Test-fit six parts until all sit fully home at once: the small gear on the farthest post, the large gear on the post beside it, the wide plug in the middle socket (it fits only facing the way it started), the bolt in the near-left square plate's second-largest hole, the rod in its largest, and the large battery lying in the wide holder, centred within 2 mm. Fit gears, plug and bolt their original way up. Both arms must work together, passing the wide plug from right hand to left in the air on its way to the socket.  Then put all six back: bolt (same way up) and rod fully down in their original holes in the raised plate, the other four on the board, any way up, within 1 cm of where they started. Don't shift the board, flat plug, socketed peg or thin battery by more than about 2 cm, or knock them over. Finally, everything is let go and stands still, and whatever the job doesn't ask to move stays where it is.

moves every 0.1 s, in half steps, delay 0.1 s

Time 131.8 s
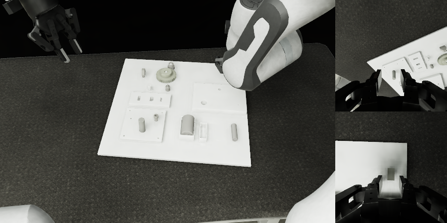C547 R554673443504594533600499492030e566536346 L446632419538589474556500583033e434528325

R500496496
R500496496
R500496496
R500496496
R500496496
R500496496500500500470
R500496494500500500470
R500498494500500500473
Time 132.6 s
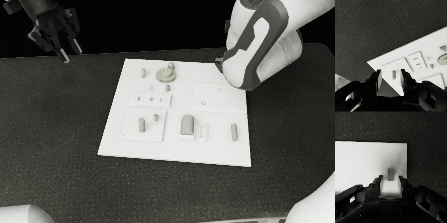C547 R554672444504594533600499492022e566536346 L445632419537589474556500583033e434528325

R500498494500500500483
R500500494500500500489
R500500494500500500489
R500500496500500500489
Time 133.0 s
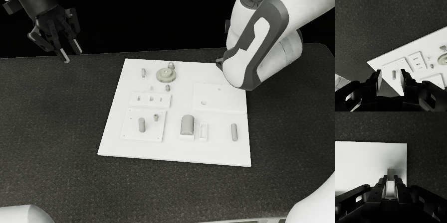C547 R554672443504594533600499492011e566536346 L445632419537589474556500583033e434528325

hold
hold
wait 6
R500486500 L522504506
R500472500 L543508512
